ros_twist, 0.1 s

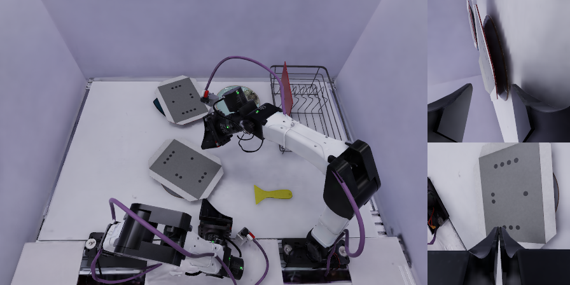R 284 49 170, 13 75 -65, 71 -52 -47, 0. L 119 38 41, 96 -8 -27, -27 3 -96, 49. Camera -129 14 855, 52 1 -85, 3 -100 1

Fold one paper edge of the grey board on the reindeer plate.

right_twist: {linear: {x: 0.000, y: 0.000, z: 0.000}, angular: {x: 0.00, y: 0.00, z: 0.00}}
right_gripper: {position: 0.000}
left_twist: {linear: {x: 0.001, y: 0.003, z: 0.000}, angular: {x: 0.00, y: 0.00, z: 0.00}}
left_gripper: {position: 0.050}
